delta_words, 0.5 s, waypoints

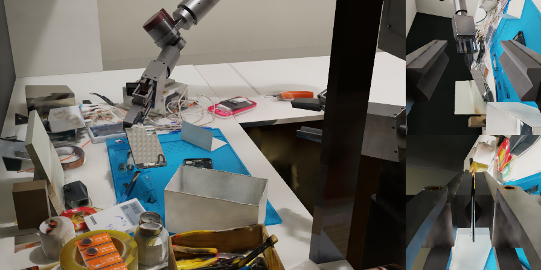R -158 439 1017, -24 23 -94, -15 95 27, 2. L 183 371 884, -67 16 72, 23 97 1, 48. Camera 561, 0 42 91, 100 0 0

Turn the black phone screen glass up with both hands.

R right 121 up 10 away 16 tipnear 11 ccw 15 tipright 17 close 2 L right 0 open 1
